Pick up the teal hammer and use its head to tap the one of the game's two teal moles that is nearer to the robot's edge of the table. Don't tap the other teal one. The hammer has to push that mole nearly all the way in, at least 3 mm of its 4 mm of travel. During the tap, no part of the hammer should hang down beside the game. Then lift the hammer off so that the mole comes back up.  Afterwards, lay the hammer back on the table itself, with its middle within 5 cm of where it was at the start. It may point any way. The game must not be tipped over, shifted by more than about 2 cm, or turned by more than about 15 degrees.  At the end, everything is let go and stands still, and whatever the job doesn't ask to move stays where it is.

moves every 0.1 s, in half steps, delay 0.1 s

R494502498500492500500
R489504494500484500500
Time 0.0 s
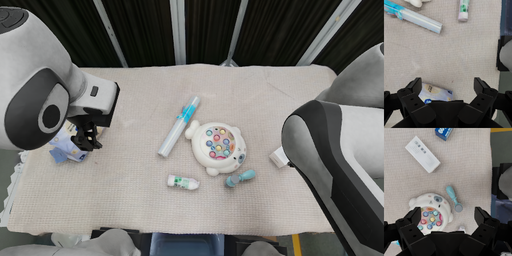C567 R566635290499600496489495401085e556546176 L442631301500600498490498401085e432547184

R482514491500460500495
R477524488500440500495
R473544482501412498490
R474560481503390500495
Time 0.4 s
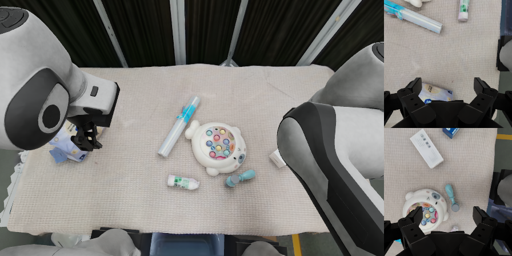C567 R563636290499600495509495400080e558546176 L442631301500600498490498401085e432547184

R477576480503372500490
R478584479502362501494
R481588478502358501489
R482588481502356501494
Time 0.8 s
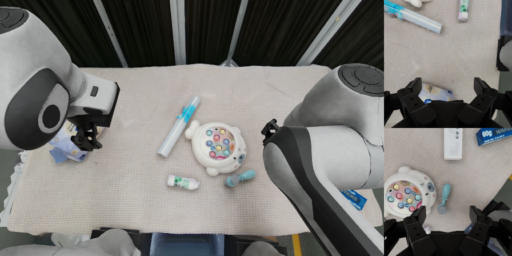C567 R560645288502600497566496425070e565546176 L442631301500600498490498401085e432547184

R484588485502354501490
R485590486502354501495
R486592489500354503489
R486594489499354502494
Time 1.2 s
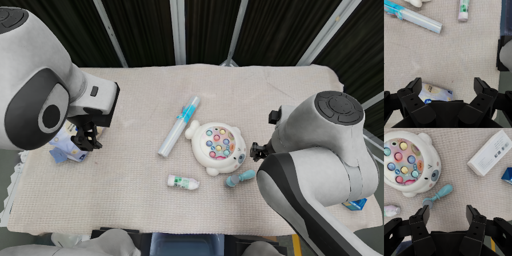C567 R557656287502600500599498490060e573546178 L442631301500600498490498401085e432547184

R489592492497354500489
R490590493497354498494
R492584494497354498490
R494580495497354498495
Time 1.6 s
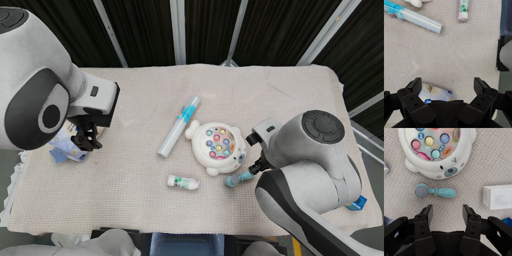C567 R556667286500600502580498560048e580545185 L442631301500600498490498401085e432547184

R496574495495356496494
R498568496495356496500
R500562497495370496500e516490582
R500556497497382498500e511492576
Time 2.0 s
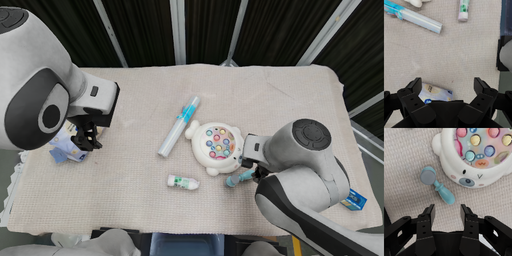C567 R555676285499600502519499598042e583544194 L442631301500600498490498401085e432547184

R501548498498408496500
R502540501498428496500
R506532502499454494500
R508528503499472494500
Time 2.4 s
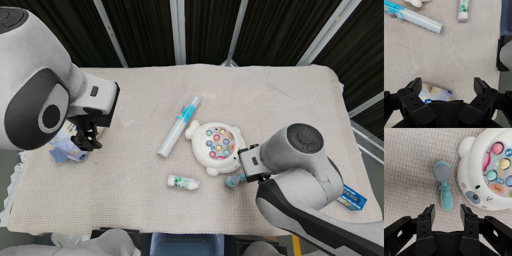C567 R554682285498600501473499596042e585543201 L442631301500600498490498401085e432547184

R509520504499484494500
R510516503499490494500
R510514503498492496500
R509512504498494496500
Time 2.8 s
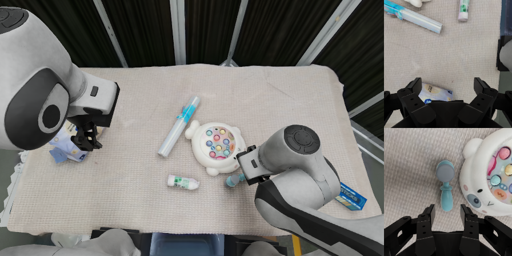C567 R554683284498600500467499594042e584543204 L442631301500600498490498401085e432547184

R508512503498494496500
R508510503500496497500
R505508504
R503506502
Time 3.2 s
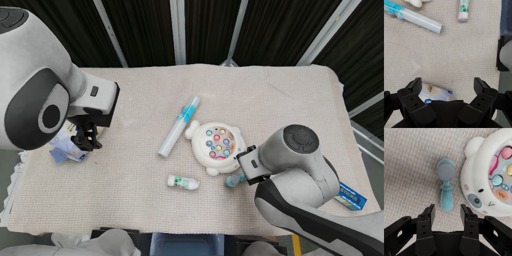C567 R554684285499600500465500594042e584542206 L442631301500600498490498401085e432547184

hold
hold
hold
hold
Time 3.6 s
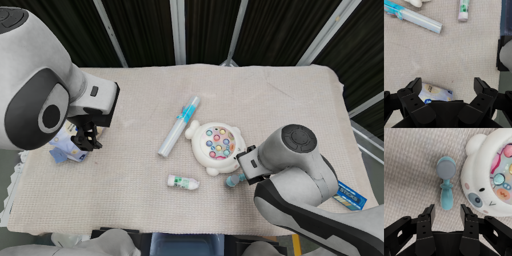C567 R555685285500600500464500593042e582542207 L442631301500600498490498401085e432547184

R498496499
R498496499
R498496499
R498496499
R498496499
R498496499
R500512497
R501528496
R502554494
R504576488
R506586485496498495500
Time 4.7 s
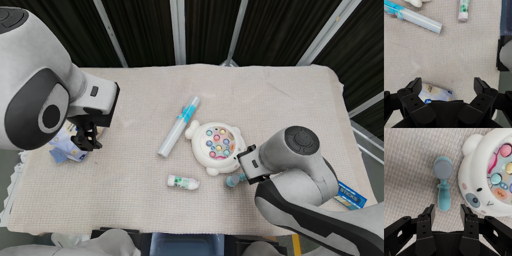C567 R554687286497600502465497594042e581542210 L442631301500600498490498401085e432547184

R510572487494498491500
R512562491496498489500
R512554494497500490500
R511546498498500493500
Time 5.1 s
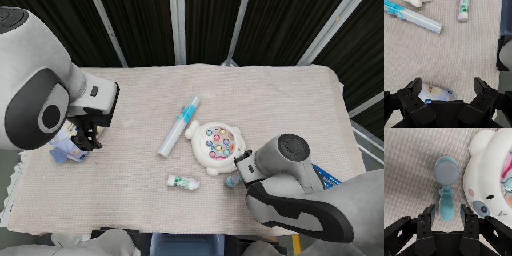C567 R554696285497600501464498593042e570540223 L442631301500600498490498401085e432547184

R512542497499500492500
R515538494499500492500e397514553
R515532494500500490500e428514546
R515532494499500492500
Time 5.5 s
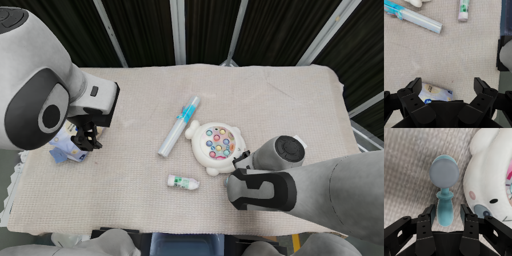C567 R553700285497600501463498593042e559541230 L442631301500600498490498401085e432547184

R516534495496502495500
R518534496
R514530498
R510526497
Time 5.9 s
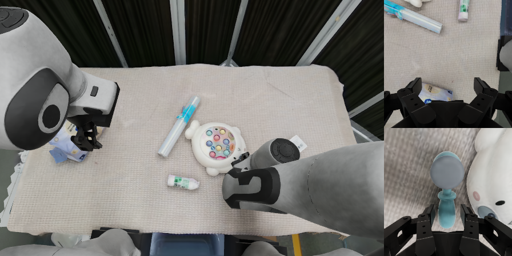C567 R555702285499600501463499593042e555542234 L442631301500600498490498401085e432547184

R504520498
R497516498
R497514498
R497514498
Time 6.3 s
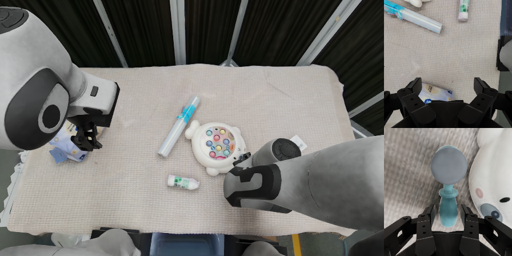C567 R556703285499600501463499593042e555543236 L442631301500600498490498401085e432547184

R500514497
R501512498
R503508500
R503504502
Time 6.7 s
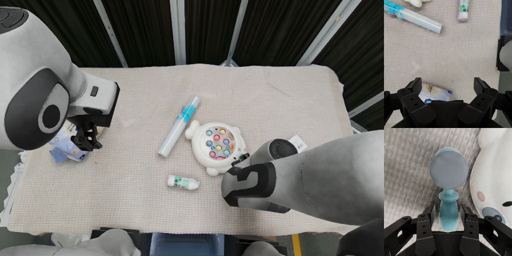C567 R555705284500600500464500593042e554544238 L442631301500600498490498401085e432547184

hold
R499496502
R498494499
R498496499
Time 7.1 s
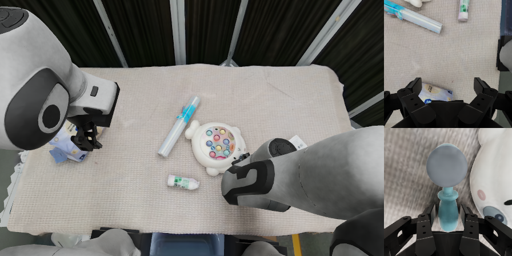C567 R556706284500600499465501594042e554544240 L442631301500600498490498401085e432547184

R498496499
R498496499
R498496499
R498496499
R498496499
R498496499502496501460
R498496499502496501460
R500496497502498501460
R502496497500498500473
